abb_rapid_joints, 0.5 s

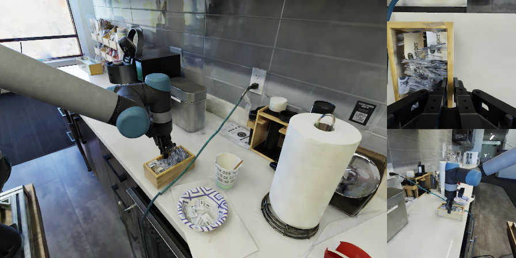R joints -200 -75 108 -124 -90 159, 551 -61 64, 0 0 -100, -1 100 0, 9. Camera 234 -574 552, 57 63 -53, 75 -66 2
MoveAbsJ [-200.2,-74.8,108.4,-123.9,-90.0,159.1], vmax, fine, tool0;
g_MoveTo 9.1;

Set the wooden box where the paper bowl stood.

MoveAbsJ [-197.7,-75.2,104.5,-119.2,-89.8,161.6], vmax, fine, tool0;
g_MoveTo 0.0;
